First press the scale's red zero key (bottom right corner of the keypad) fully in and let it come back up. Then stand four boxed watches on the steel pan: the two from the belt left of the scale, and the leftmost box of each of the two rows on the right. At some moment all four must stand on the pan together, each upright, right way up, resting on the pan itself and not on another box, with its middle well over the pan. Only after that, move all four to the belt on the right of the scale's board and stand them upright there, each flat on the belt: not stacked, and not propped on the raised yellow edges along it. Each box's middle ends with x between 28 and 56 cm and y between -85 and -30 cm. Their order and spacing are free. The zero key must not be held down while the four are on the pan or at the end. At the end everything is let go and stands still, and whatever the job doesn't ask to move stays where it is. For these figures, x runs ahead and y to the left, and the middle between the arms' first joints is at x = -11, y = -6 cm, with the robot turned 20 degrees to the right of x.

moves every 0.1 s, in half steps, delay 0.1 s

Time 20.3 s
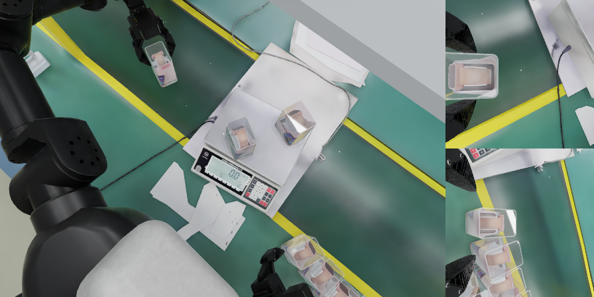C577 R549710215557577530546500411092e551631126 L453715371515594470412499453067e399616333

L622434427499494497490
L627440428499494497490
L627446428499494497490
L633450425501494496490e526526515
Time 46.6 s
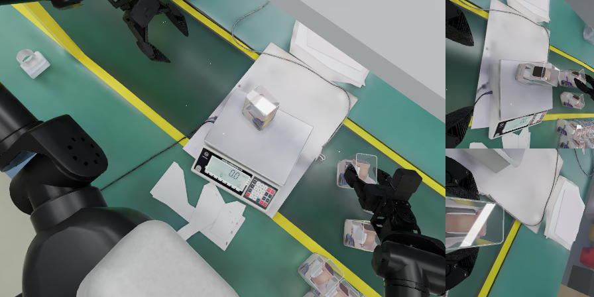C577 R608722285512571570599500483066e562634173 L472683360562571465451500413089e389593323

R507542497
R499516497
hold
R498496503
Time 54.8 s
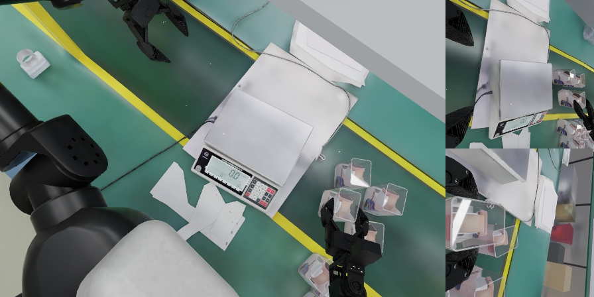C577 R590722258529550581594500467067e549646132 L472683360562571465451500413089e389593323

R500538500
R497514501
R499498504
R501496503
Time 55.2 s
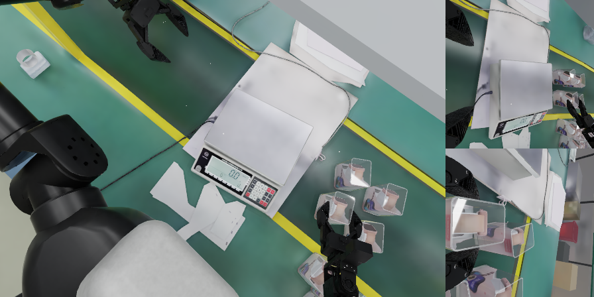C577 R590727258529551581594500467067e548649134 L472683360562571465451500413089e389593323

R501496503
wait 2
R501508503
R501520503
R498528499
R498530496
R498518496500500500522
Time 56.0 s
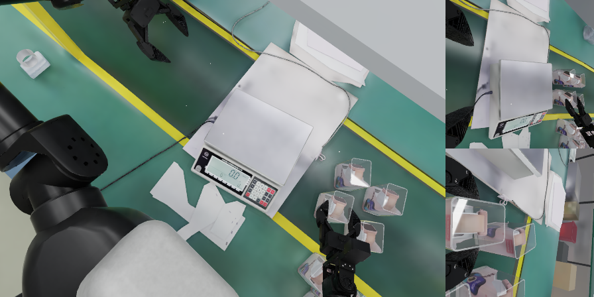C577 R590730258529550582594500467067e548651135 L472683360562571465451500413089e389593323

R498508499500500500522
R498502499499500502519
R498504499499500502509
R499472497
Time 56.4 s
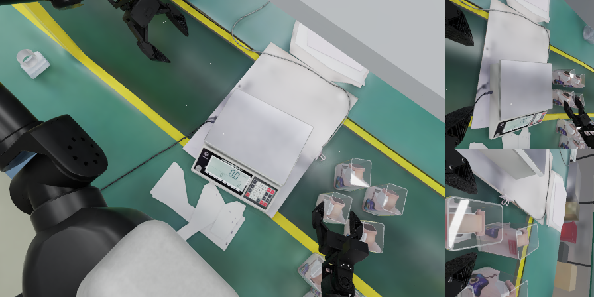C577 R590731258529550582594500467088e548650134 L472683360562571465451500413089e389593323

R499444497
R501416484
R494410470
R481408437
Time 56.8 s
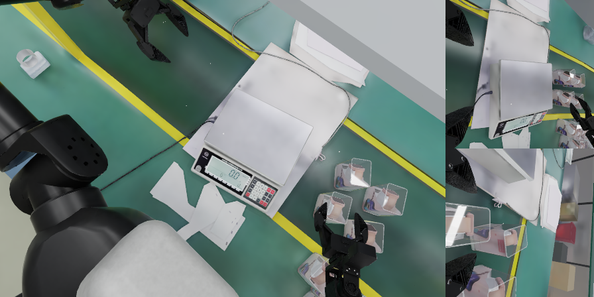C577 R589719256528550582594500467088e548644129 L472683360562571465451500413089e389593323

R471406416
R475430421
R479450441
R486478470
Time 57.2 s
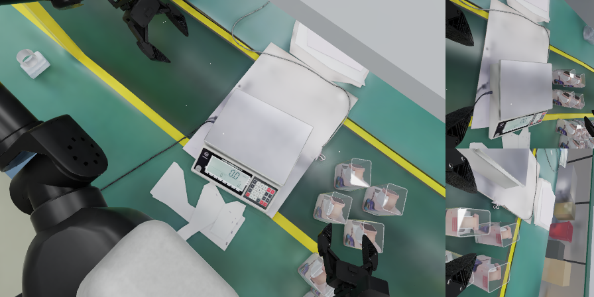C577 R583702240529550582594500467088e542631115 L472683360562571465451500413089e389593323

R498494489
hold
hold
hold
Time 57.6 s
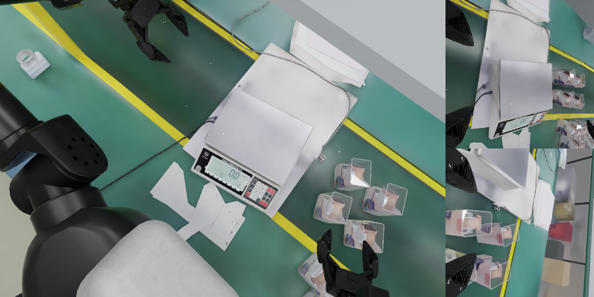C577 R583701239529550582594500467088e540629112 L472683360562571465451500413089e389593323

hold
hold
hold
hold
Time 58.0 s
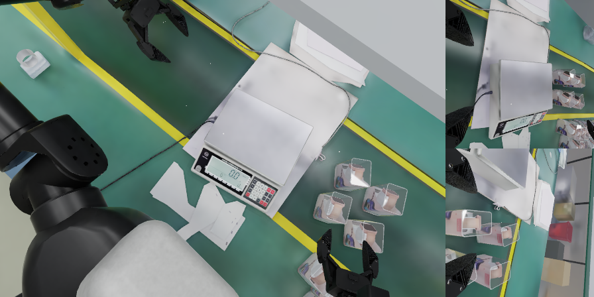C577 R583701239529550582594500467088e540629112 L472683360562571465451500413089e389593323

hold
hold
hold
hold
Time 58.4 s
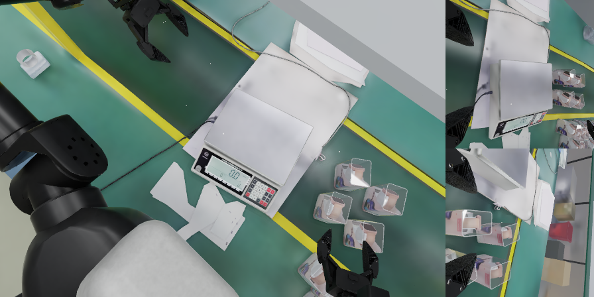C577 R583701239529550582594500467088e540629112 L472683360562571465451500413089e389593323

hold
hold
hold
hold
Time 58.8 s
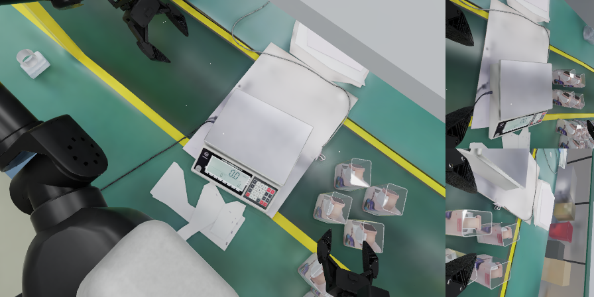C577 R583701239529550582594500467088e540629112 L472683360562571465451500413089e389593323

done
